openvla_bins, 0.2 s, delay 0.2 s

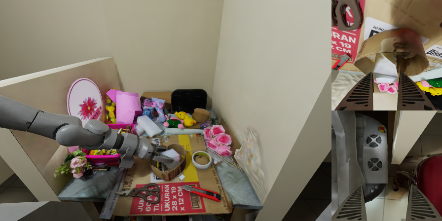R 326 613 380, 3 67 74, 100 -5 0, 119. L 6 209 631, 74 38 55, -43 -37 83, 69. Base. Camera 567, -5 -89 -46

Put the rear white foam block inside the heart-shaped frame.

128 128 128 128 128 128 253 117 112 117 128 128 128 149 128 128 128
